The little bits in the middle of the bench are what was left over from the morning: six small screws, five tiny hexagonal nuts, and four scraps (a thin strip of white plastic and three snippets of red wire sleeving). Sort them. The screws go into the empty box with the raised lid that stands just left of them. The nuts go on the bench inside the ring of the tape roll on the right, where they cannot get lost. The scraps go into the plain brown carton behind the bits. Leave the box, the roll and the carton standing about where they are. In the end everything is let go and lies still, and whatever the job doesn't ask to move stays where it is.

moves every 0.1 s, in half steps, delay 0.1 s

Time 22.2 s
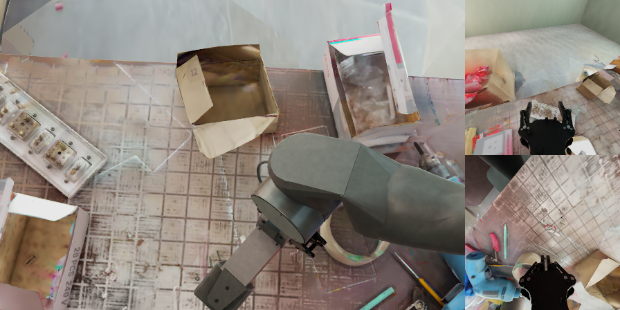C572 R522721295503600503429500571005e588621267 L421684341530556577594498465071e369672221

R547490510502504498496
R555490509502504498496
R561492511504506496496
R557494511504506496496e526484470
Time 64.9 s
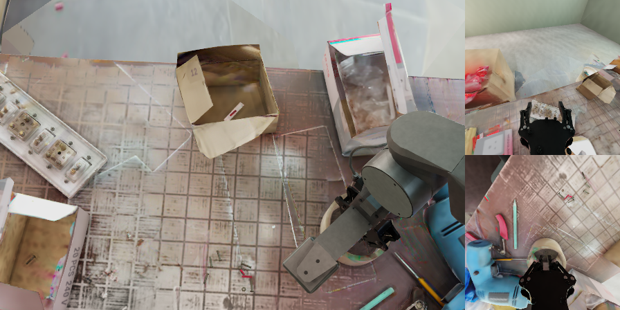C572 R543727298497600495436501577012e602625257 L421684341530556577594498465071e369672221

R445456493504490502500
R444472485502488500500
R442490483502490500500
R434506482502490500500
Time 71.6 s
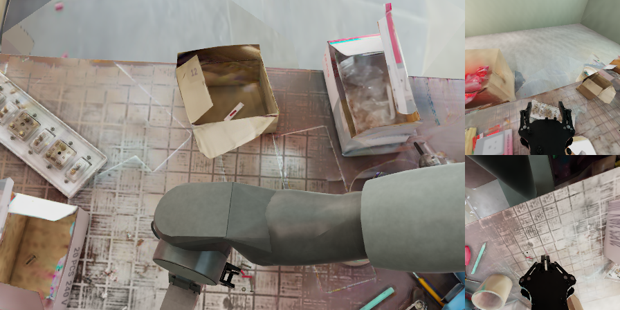C572 R492730284500600500408500539004e564627278 L421684341530556577594498465071e369672221

R442482505503510510497
R434480504503508512497
R434480504501508512497
R432480502501508512497
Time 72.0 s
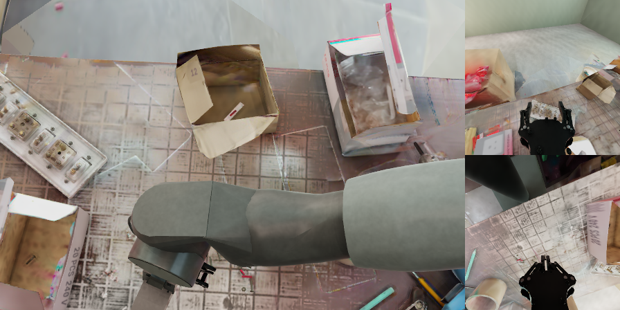C572 R482726284494600501411494545004e561628279 L421684341530556577594498465071e369672221

R426478504501508514497
R452486502501506510497e484520505
R452486504501508510497e486524505
R440482501499510512497
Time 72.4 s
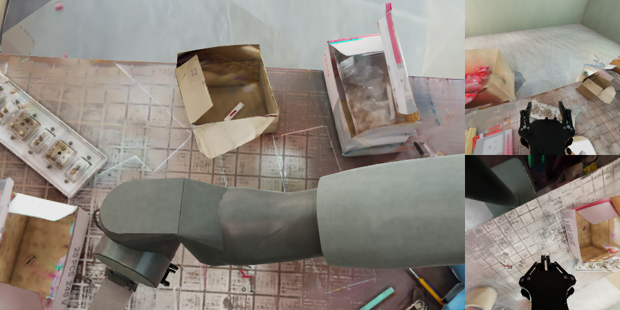C572 R470722285486599503414486549004e556630280 L421684341530556577594498465071e369672221

R434480502501508512497
R434482504501510514497
R430482504500512518497e478536504
R450488502499508512497e488536503
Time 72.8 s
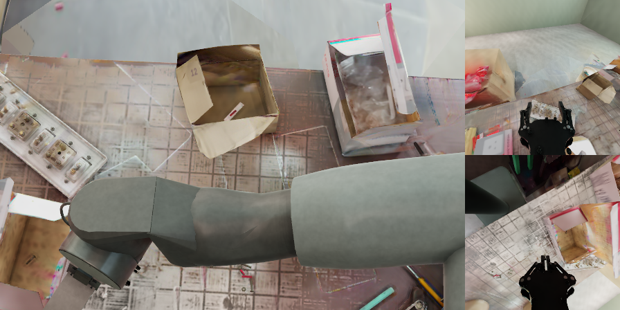C572 R458718286477597505420478555004e551633281 L421684341530556577594498465071e369672221

R450490500499508514497
R440488503500512518497
R438496505498514520497
R442504505498514520497
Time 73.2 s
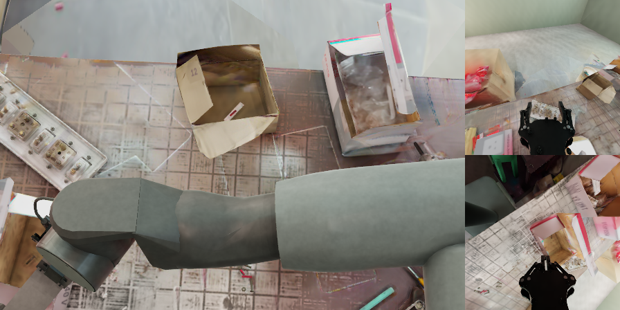C572 R444716287465593508428468562004e548641281 L421684341530556577594498465071e369672221

R458522504497508510497
R470534503e478546496
R476538504e479544494
R478536498
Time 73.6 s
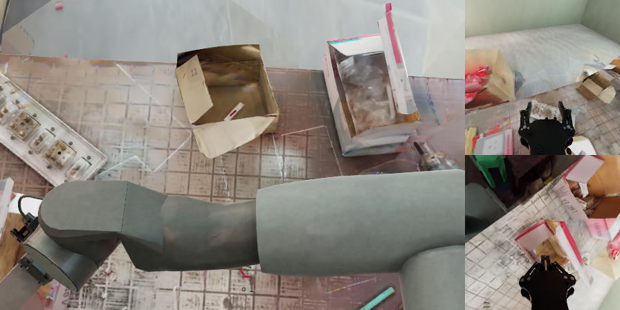C572 R438720289461592509432465564004e544647281 L421684341530556577594498465071e369672221

R480532502
R484528503
R490518503
R492516501
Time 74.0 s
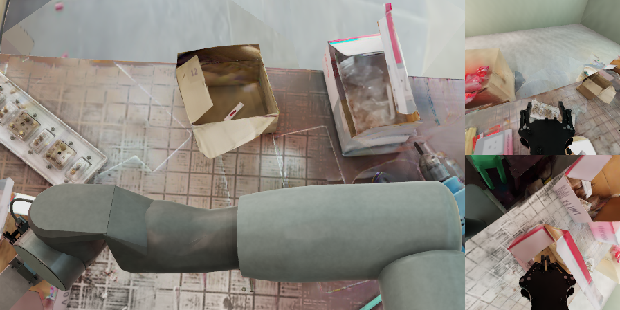C572 R434725289461592508432465565004e540652279 L421684341530556577594498465071e369672221

R494516503e497538492
R490518495e497544490
R494512499
R492512495e499532490
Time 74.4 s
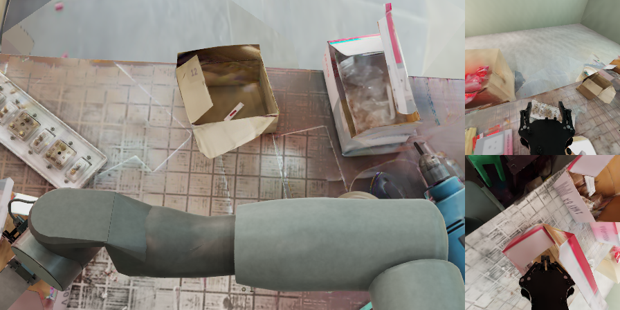C572 R433728290461592509432465564004e540660278 L421684341530556577594498465071e369672221

R492512499e499538486
R492514497e499540484
R494510495
R496504496
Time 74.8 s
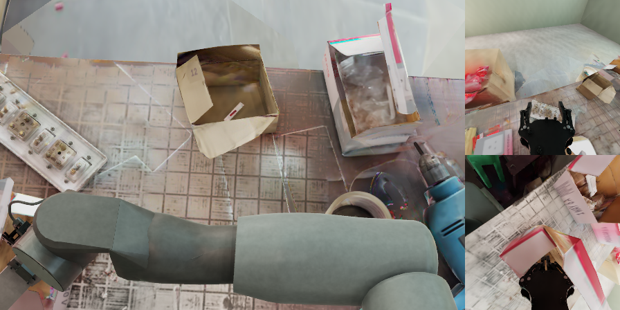C572 R432729290460591508432464564004e539668275 L421684341530556577594498465071e369672221

R496502498
hold
hold
R500500500500500500514
R502498500500500500508
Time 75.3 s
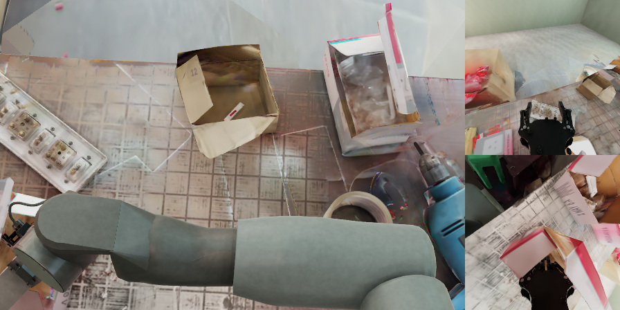C572 R432730289460591508433465565005e539669275 L421684341530556577594498465071e369672221

R510486499500500500505
R516472497
R520464498
R524464498e525466516
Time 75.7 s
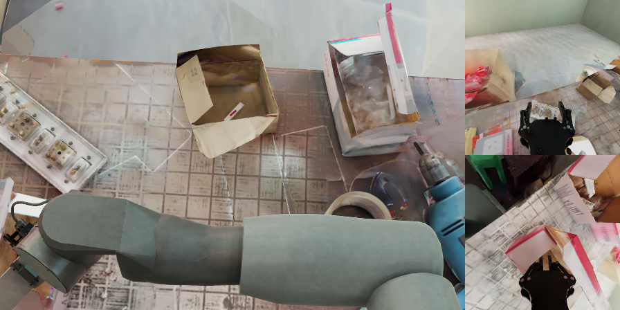C572 R434726288460591508432465565012e541668275 L421684341530556577594498465071e369672221

R526460498e528460518
R530456501
R548466496504496496500
R564476495503492494500
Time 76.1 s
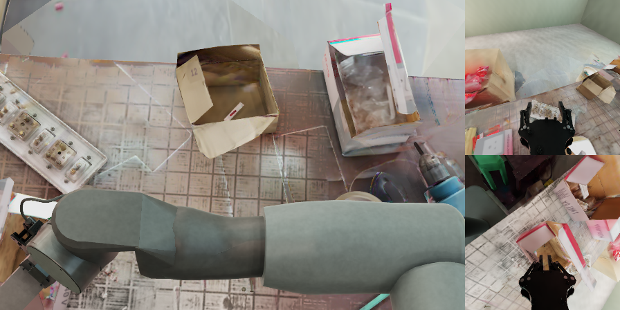C572 R440719287460591508432465564012e547662278 L421684341530556577594498465071e369672221

R558486497503492494500e547458510
R558502499503490492500e545458508
R568516502505488490500
R568522502503490490500
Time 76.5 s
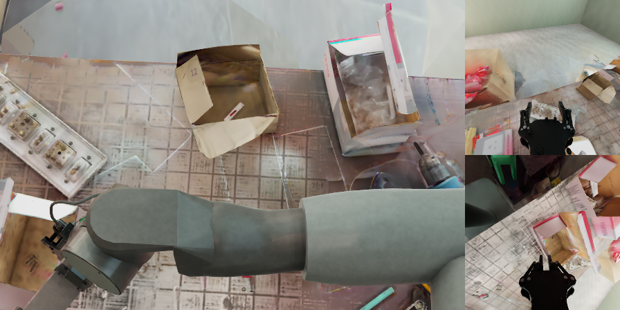C572 R451717286464593507426467559012e556655279 L421684341530556577594498465071e369672221

R568524500503488490500
R570526500503484488500e544466498
R554520501503490490500e530462499
R553518508505490490500
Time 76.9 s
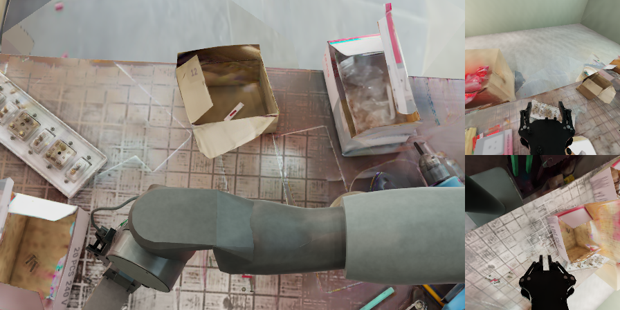C572 R464722286470595505419472551012e565652279 L421684341530556577594498465071e369672221

R560524503503484488500
R564526503503482486500
R558524503503482486500e518462498
R552520502501482486500e508456501
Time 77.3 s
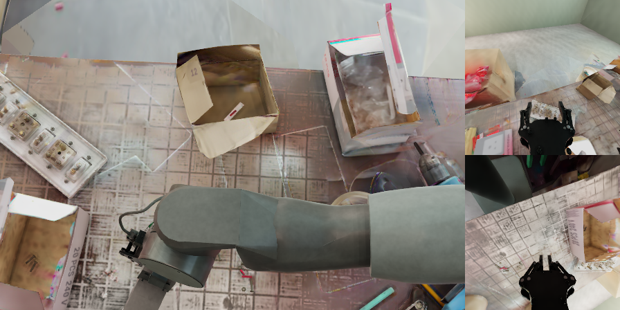C572 R476727286478598503410479539012e570646278 L421684341530556577594498465071e369672221

R551518506503482486500
R545516504501482486500
R542516502501482486500
R537514505501482486500e488462503
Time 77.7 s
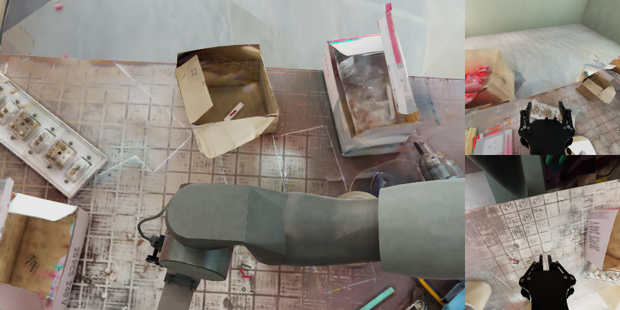C572 R484730286487599502405487527012e570641278 L421684341530556577594498465071e369672221

R532512503501484486500e484456503
R521506506501490492500
R516506503499492494500
R516506503499490492500e484474501
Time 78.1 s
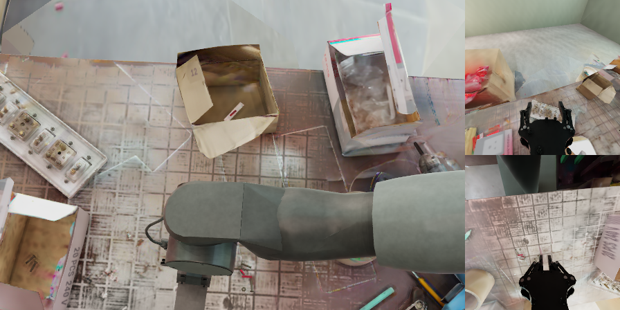C572 R489732286494600501402494517012e568636279 L421684341530556577594498465071e369672221

R518506502499488490500e480468502
R512502505501492494500
R512504505
R514506501500498498500
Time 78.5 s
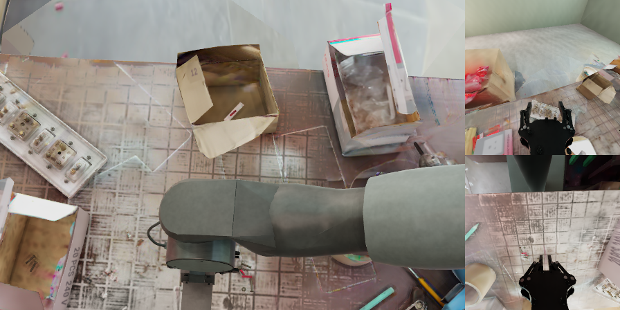C572 R492733286498600500401498511012e566632279 L421684341530556577594498465071e369672221

R516506501500496496500e494482499
R510502501e492482499
R506500501
hold
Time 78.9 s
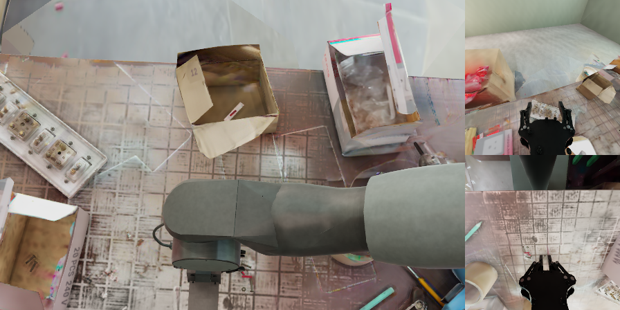C572 R494734286499600500400499509012e566630279 L421684341530556577594498465071e369672221

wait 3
R500506500
R500512498
R500512498
R502512498
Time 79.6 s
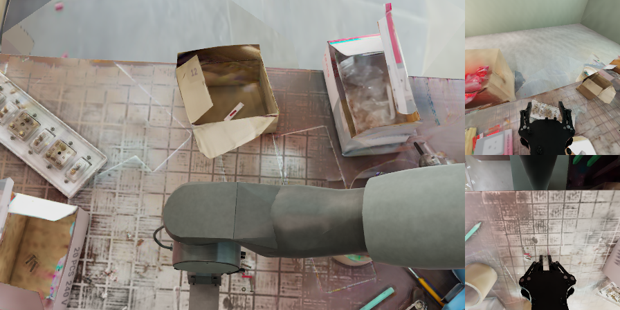C572 R494735286500600500400500509012e565631279 L421684341530556577594498465071e369672221

R500514500
R500514500
R500508502
R500506502
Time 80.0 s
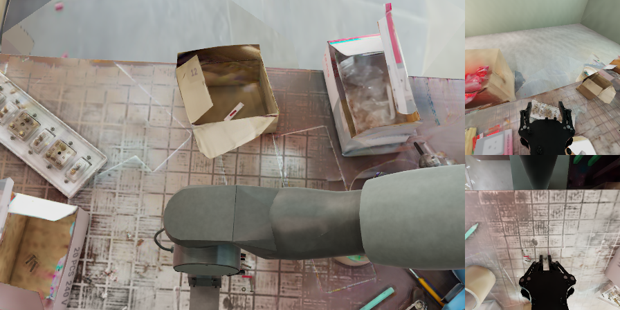C572 R494737286500600500400500509011e565632279 L421684341530556577594498465071e369672221

R500506500
R502506500
R502506500
R502506500
R502506500
R502506500
R500506500500502500489
R500506500500502500489
hold
